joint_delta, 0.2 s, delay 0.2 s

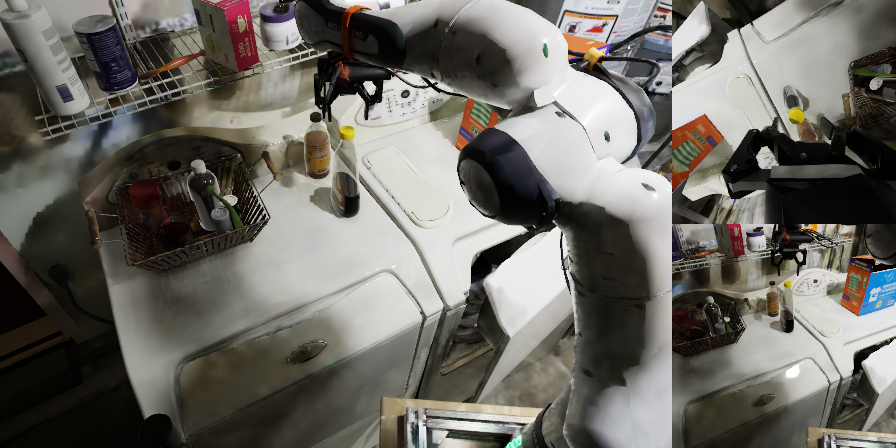R joints 53 27 -23 -75 9 100 22, 563 401 281, 1 0 -100, -13 99 0, 70. Camera -273 352 850, 68 6 -73, 8 -100 -1

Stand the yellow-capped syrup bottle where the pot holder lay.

R506503506431494587499460
